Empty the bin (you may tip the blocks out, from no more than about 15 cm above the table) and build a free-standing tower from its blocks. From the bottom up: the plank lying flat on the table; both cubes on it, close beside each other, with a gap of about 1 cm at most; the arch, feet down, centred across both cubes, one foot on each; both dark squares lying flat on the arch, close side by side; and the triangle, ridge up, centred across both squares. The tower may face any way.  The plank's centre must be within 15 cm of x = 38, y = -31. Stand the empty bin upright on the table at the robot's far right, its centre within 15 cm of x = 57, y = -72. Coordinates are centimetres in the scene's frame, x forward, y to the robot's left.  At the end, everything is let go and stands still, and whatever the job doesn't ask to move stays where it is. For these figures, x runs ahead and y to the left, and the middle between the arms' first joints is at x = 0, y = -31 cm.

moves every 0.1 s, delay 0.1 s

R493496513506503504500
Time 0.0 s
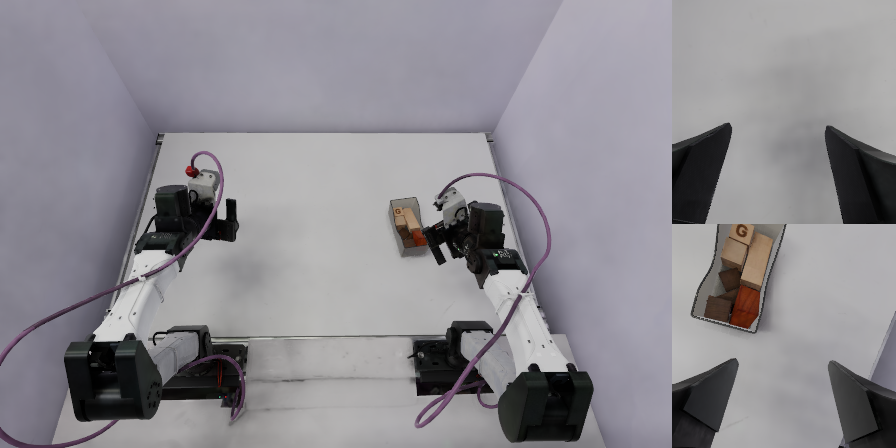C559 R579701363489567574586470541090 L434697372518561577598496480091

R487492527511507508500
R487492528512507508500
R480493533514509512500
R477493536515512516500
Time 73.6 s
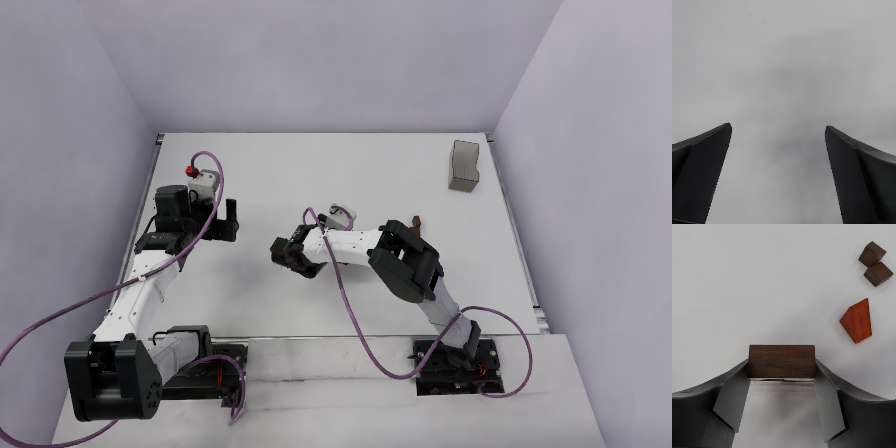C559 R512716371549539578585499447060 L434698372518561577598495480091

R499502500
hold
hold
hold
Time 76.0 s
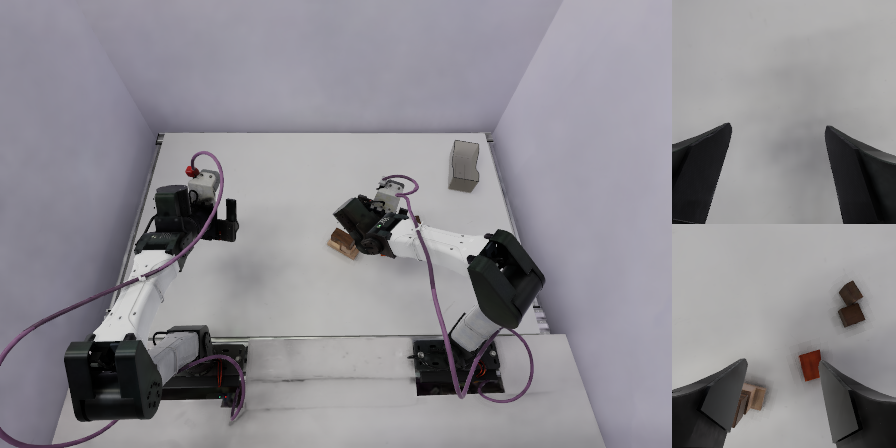C559 R536707377527557577594501466072 L434698372518561577598495480091

R525502509496480505500
R530500512496480506500
R526499515498479507500
R521501516499478507500
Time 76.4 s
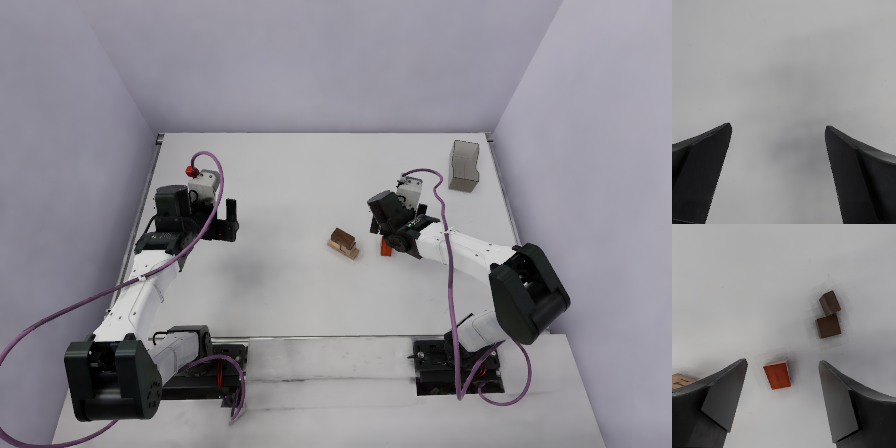C559 R549711378518565574597499477072 L434698372518561577598495480091

R520504517500478506500
R520506518501480505500
R510500516504483504500
R508505515504485503500
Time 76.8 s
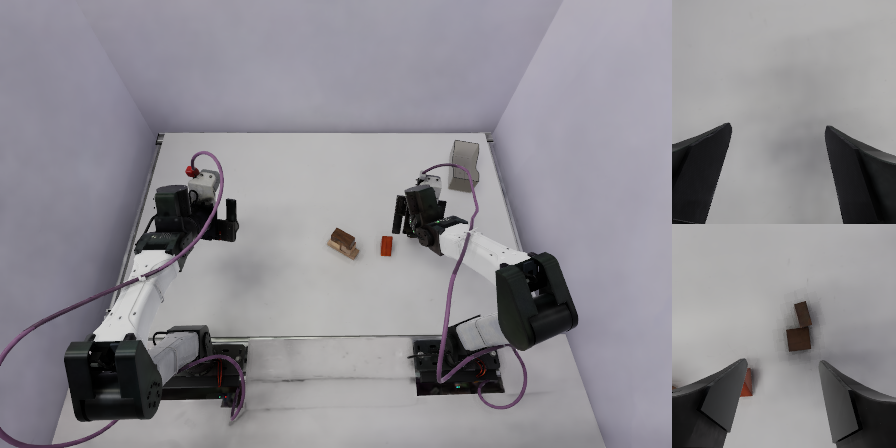C559 R561716381508571570599500488072 L434698372518561577598495480091

R506510513503487501500
R509515512502489500500
R505519510502492500500
R496516509504493502500
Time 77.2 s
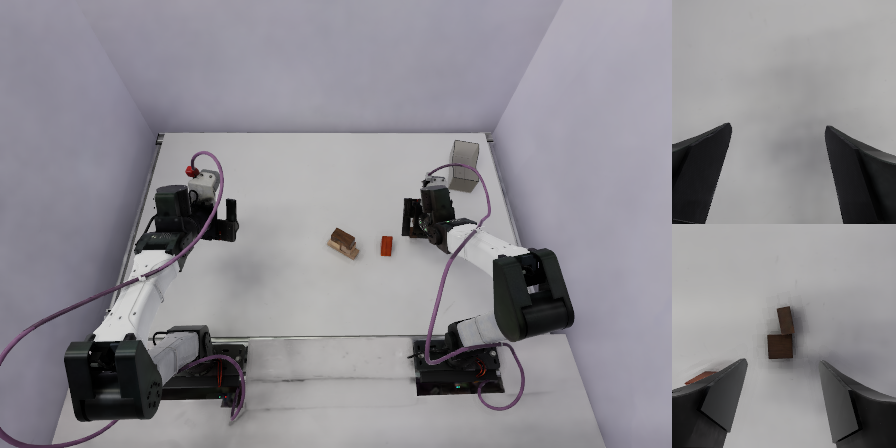C559 R567721382503574567600499496072 L434698372518561577598495480091

R489511510506494503500
R489507512507496503500
R489503513507497503500
R489501512507497503500
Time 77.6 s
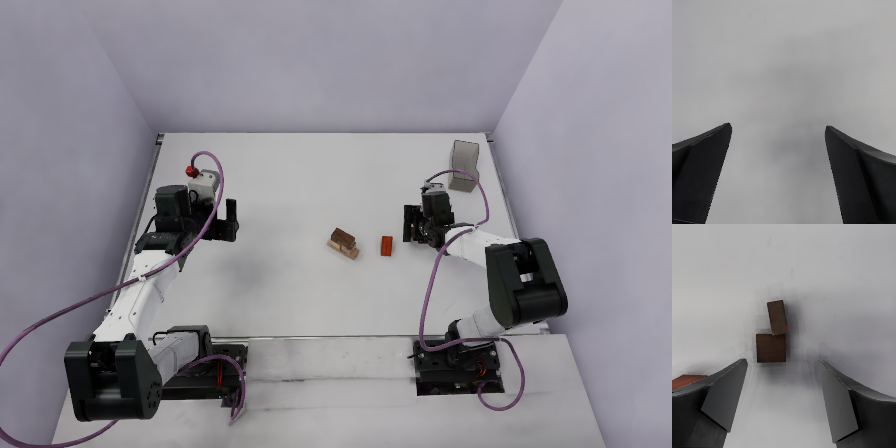C559 R568728382502575566600498499072 L434698372518561577598495480091

R489501511507497503500
R489502510506497503500
R489502509506497503500
R489501509506497503500
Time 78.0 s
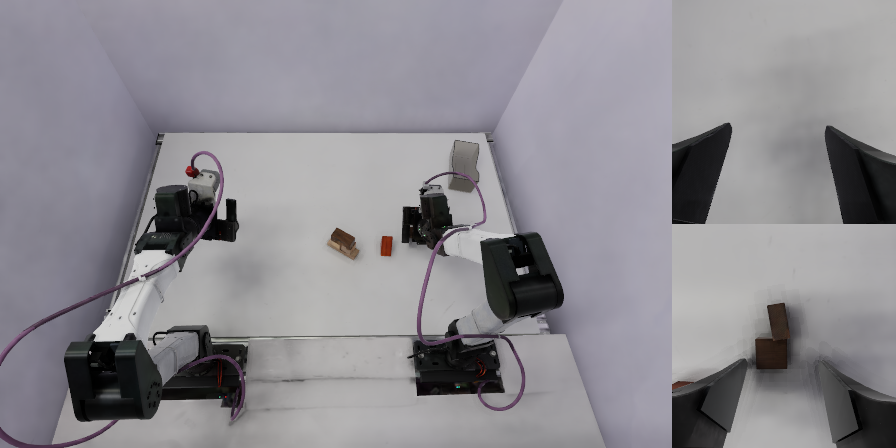C559 R568731382502575566600498499072 L434698372518561577598495480091

R489497508506497503500
R490495509506497503500
R490495507506497503500
R491495507506497503500
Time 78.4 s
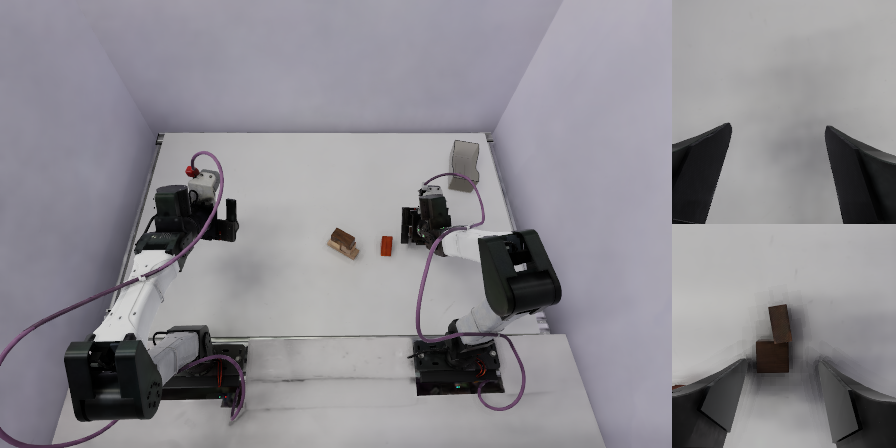C559 R567732383502575566600498499072 L434698372518561577598495480091

R491495507505497503500
R491495506504498503500
R493496505503498502500
R496496504503499501500
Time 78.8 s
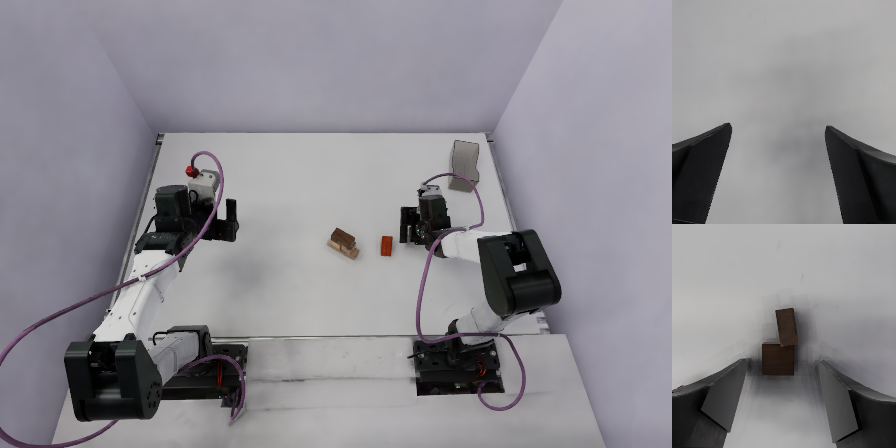C559 R566731384500573568600500501072 L434698372518561577598495480091

R499498502
hold
hold
hold
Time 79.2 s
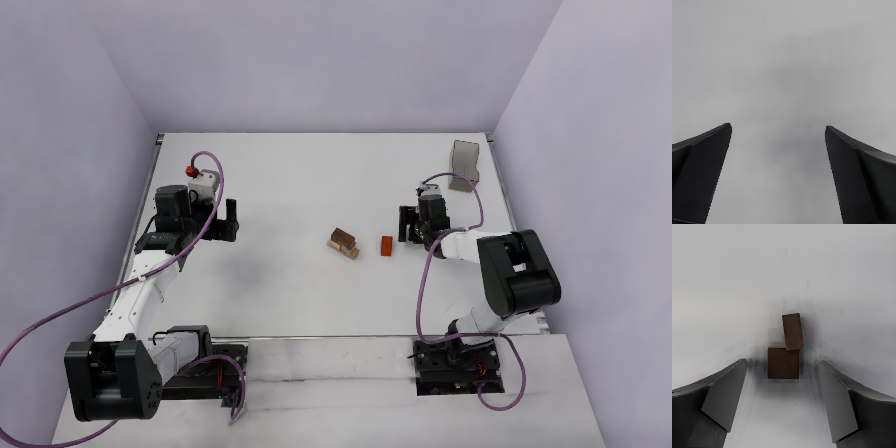C559 R565731384498572570600501502072 L434698372518561577598495480091

hold
R501500500500500500460
R501500500500500500460
R501500500500500500460
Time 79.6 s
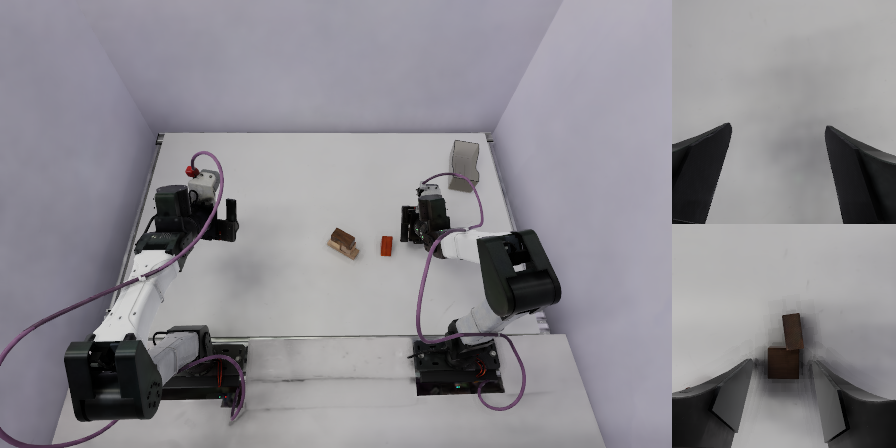C559 R565731384498572570600501502047 L434698372518561577598495480091

R501500500500500500466
R500499500500500500471
R500500500500500500471
R501499500500500500471
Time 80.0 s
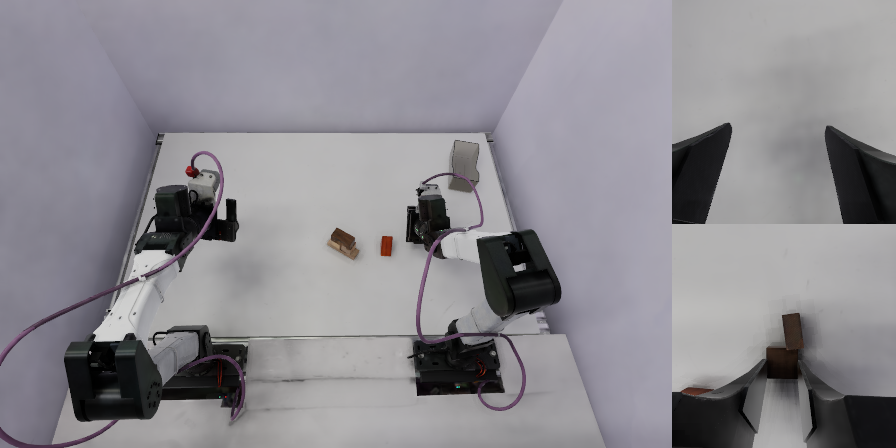C559 R565731384498572570600501502029 L434698372518561577598495480091

R500489491495499500490
R499478482490498500490
R493458486493494501490
R487441498499490501490
R476446499502485501490
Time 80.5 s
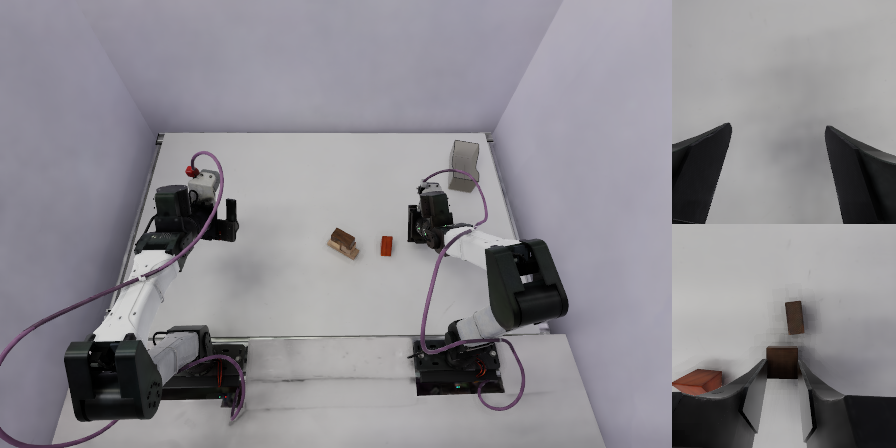C559 R564724382496574567600501504029 L434698372518561577598495480091

R467460494500481500490
R460476486497478499490
R457482484497477499490
R456481486499477500490
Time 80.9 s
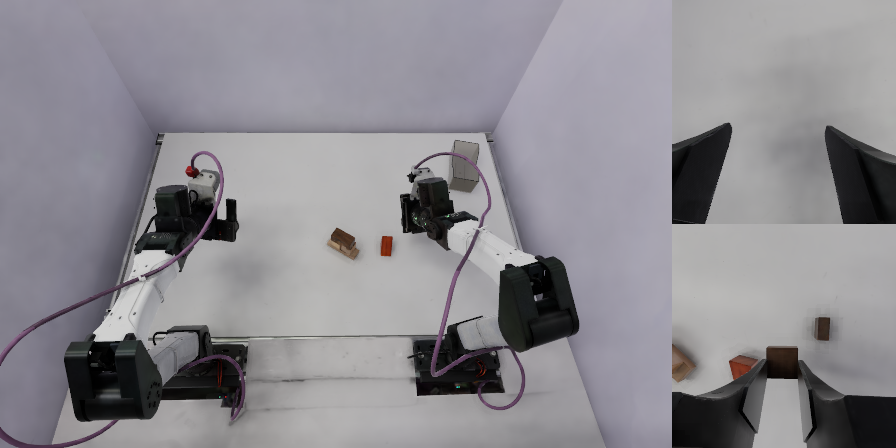C559 R555712381484572567598502522029 L434698372518561577598495480091

R455478488500477500490
R454477490501477501490
R453477491502477501490
R454481490501477501490
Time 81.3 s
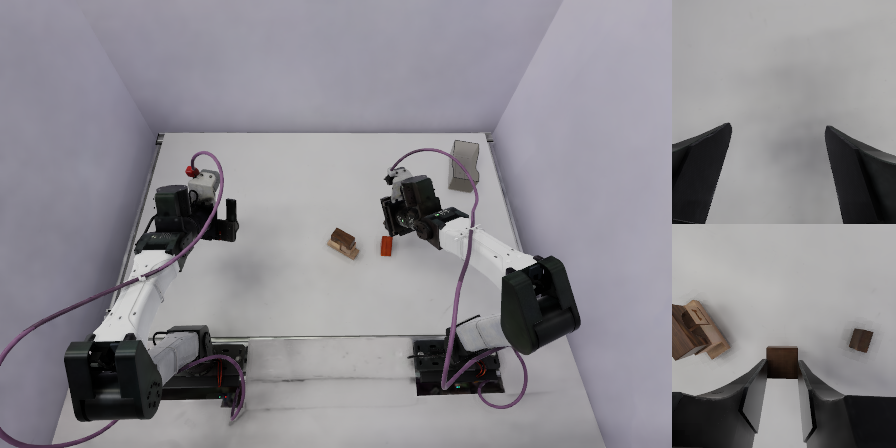C559 R542708378469573562590502543029 L434698372518561577598495480091

R454486488500477500490
R453490489499477500490
R452493489499477500490
R453494490500478500490
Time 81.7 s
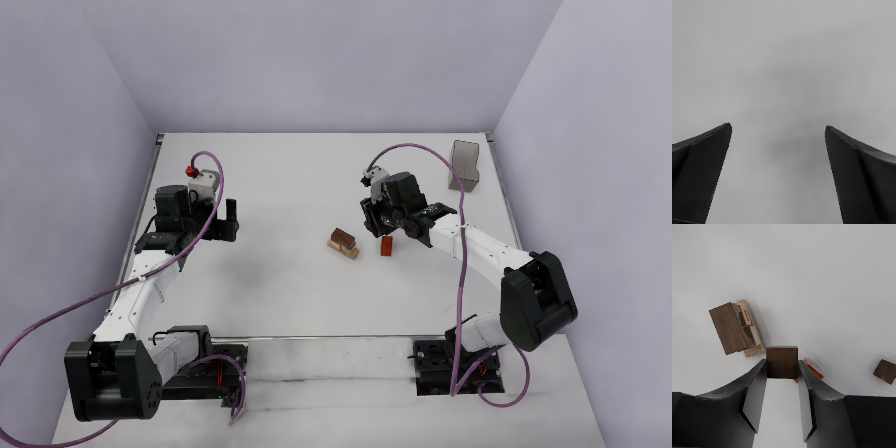C559 R528704375455571554578502562029 L434698372518561577598495480091

R455494491501479500490
R467495494501484500490
R471498496501486500490
R476500499501488500490
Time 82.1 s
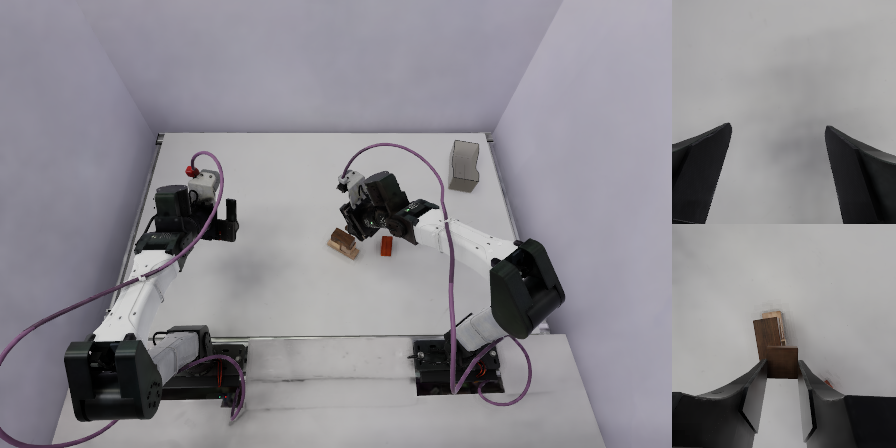C559 R516704372446571545565501576029 L434698372518561577598495480091

R475501500501488500490
R476500500501489501490
R480497501502491502490
R486496503502494502490
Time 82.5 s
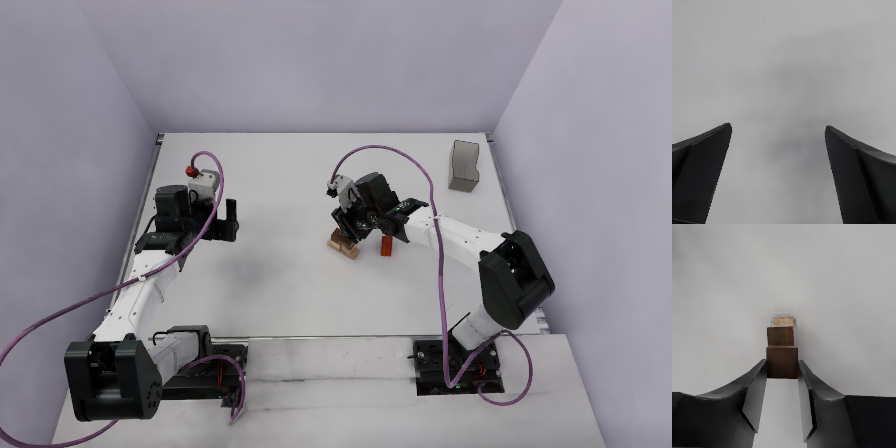C559 R512707370444573539558501582029 L434698372518561577598495480091

R489497506502496502490
R491499507501498502490
R492502507
R493502507
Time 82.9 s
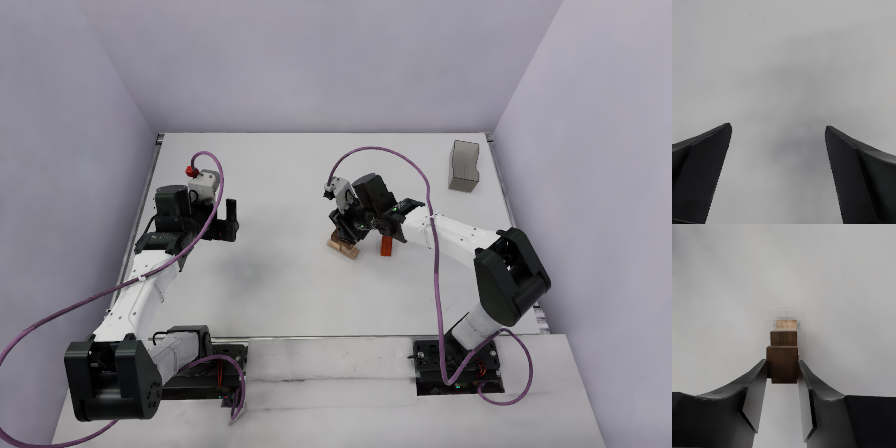C559 R510709370443573537555501583029 L434698372518561577598495480091

R494500507
R495499506
R496500504
R497500503
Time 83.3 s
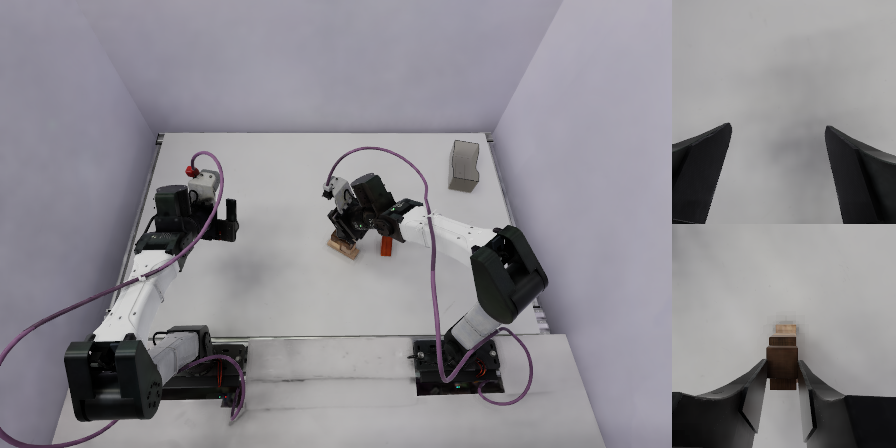C559 R509709371442572538555501584029 L434698372518561577598495480091

R497500502
R497500502
R497500501
R498499501
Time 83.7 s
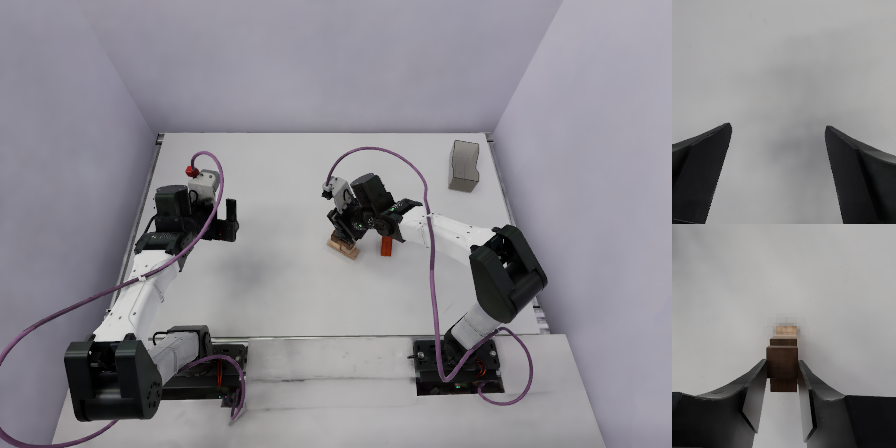C559 R509710371441572537554501584029 L434698372518561577598495480091

R498497502
R498497502
R499497502
R499497502
R499497502
R499497502
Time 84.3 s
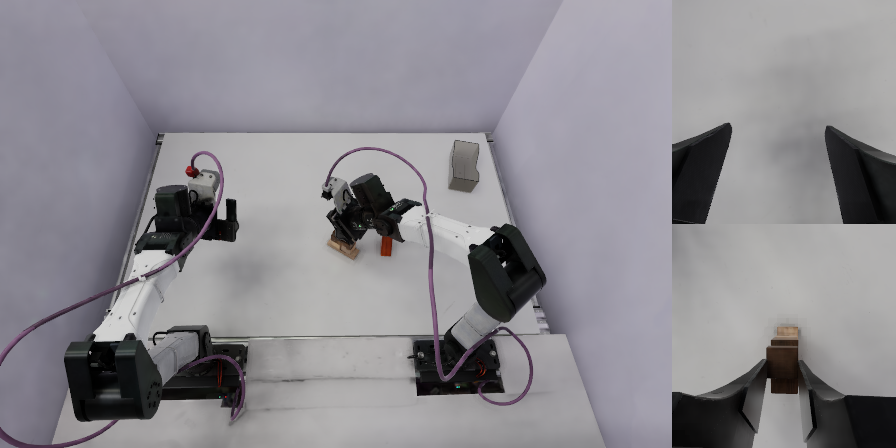C559 R509710371441572537554501584029 L434698372518561577598495480091

R500498501
hold
hold
hold
